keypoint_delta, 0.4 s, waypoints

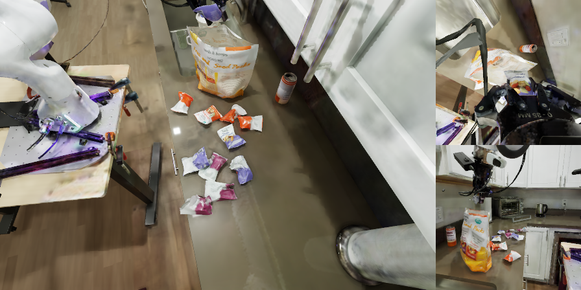R -1 369 638, 42 89 -19, 80 -46 -39, 55. Camera 703, 0 88 47, 100 0 0

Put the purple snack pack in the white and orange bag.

R501504511524485488462523520
